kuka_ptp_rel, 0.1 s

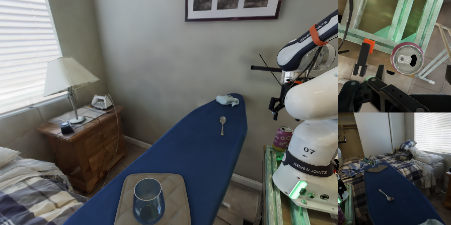R joints -52 -38 -32 -169 -25 121 13, 37 -245 81, -8 20 -98, 96 29 -2, 88. Camera 207 597 454, 41 -80 -43, -89 -45 -1

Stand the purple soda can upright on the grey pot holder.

PTP_REL {A1 0.17, A2 0.25, A3 -0.57, A4 -0.26, A5 -0.45, A6 0.53, A7 0.14}
GRIP(87.8)
